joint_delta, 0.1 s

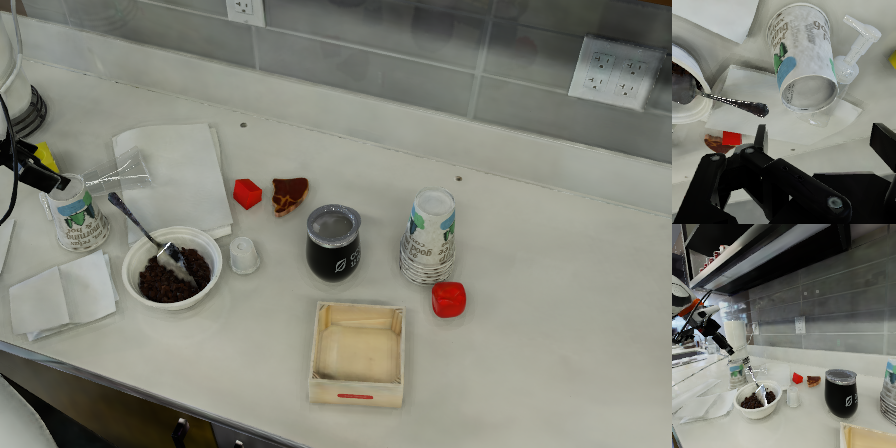R joints -11 -33 60 -156 -1 156 65, 371 278 166, 53 -12 -84, 26 97 3, 89. Camera -89 -502 999, 54 32 -78, 50 -86 0

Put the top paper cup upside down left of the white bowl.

R506491497508501470497500
